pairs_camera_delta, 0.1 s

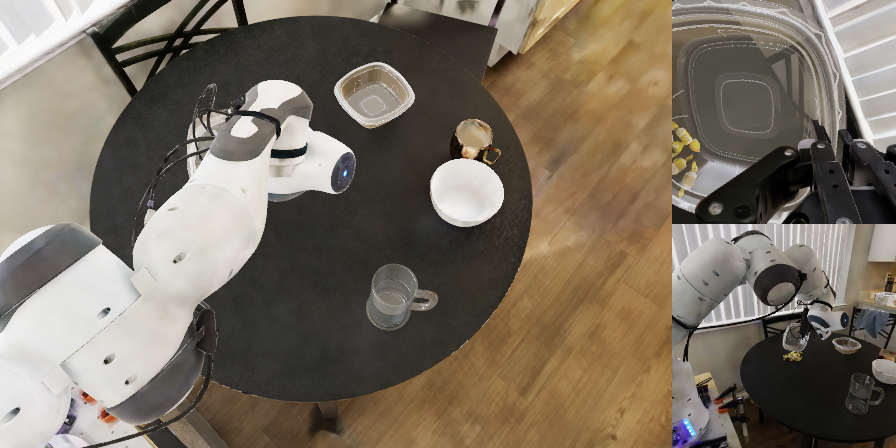R -218 -219 1055, -68 -39 62, 3 -86 -51, 9. Camera 1076, 0 -45 -89

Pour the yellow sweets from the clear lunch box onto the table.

position x=+12 y=+52 z=-4 rotation rx=-12.9 ry=+9.7 rz=-7.0 grip=+1
